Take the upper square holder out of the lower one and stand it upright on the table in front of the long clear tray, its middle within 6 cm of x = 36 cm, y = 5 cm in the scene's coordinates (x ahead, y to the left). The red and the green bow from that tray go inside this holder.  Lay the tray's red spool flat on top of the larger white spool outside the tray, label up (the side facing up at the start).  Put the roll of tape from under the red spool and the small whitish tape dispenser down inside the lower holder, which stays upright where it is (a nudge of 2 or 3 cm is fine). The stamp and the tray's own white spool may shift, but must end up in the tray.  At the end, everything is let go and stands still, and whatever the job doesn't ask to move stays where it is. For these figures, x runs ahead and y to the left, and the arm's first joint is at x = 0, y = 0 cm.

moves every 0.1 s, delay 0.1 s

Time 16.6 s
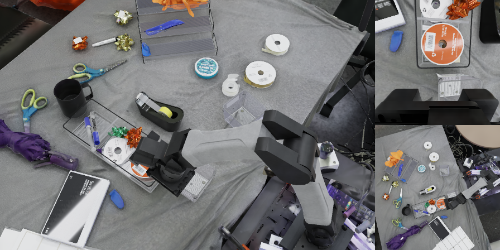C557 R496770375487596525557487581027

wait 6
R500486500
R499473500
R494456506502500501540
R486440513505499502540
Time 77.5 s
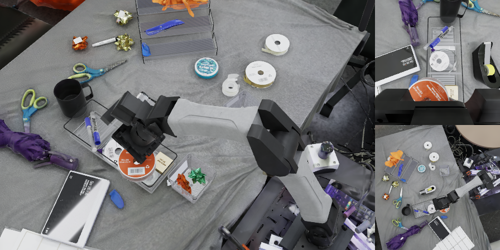C557 R470756392461588526558502582042

R500543492497501495490
R502544492497501494490
R503545491496501494490
R502543491497501494490
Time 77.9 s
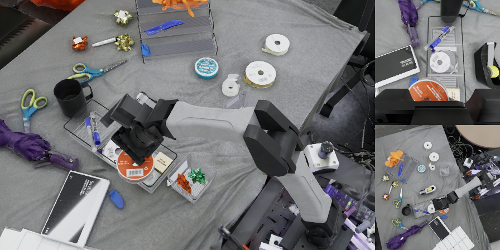C557 R469758392460588526558502582042

R502542491497501494490
R502542491497501494490
R503541491496501494490
R504538491496501493490
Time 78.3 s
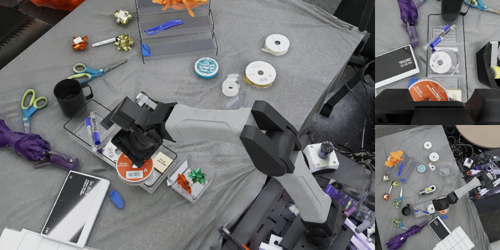C557 R468761392460588526557502582042

R505536491496501493490
R505534491496501493490
R505533491497501494490
R505533491497501494490
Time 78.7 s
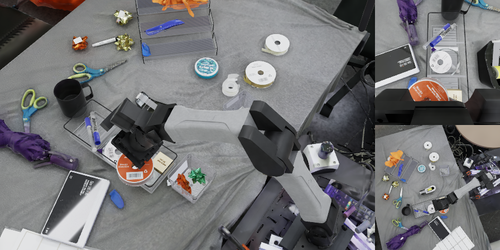C557 R468763392460588526557502582042

R505530492497501494490
R505522494497501495490
R504511497499501497490
R504511497499501497490
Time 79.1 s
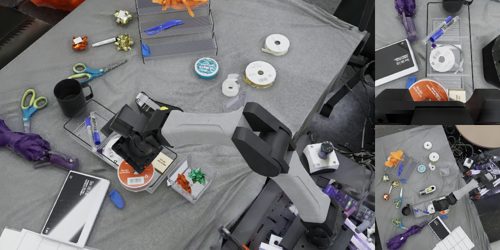C557 R469768391462589525558502582042

R503499498499501497506
R502487498498500497500
R501471498498500497500
R500454499
R509451510500503499500
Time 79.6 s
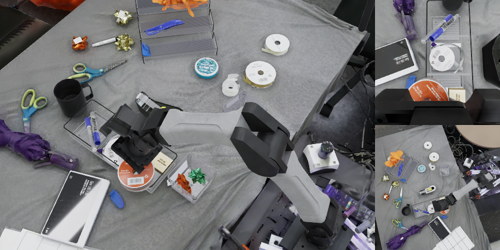C557 R469767391465590524558502581042

R520456521500507500500
R532466526499509499500
R539469533500511499500
R540467539501512502500
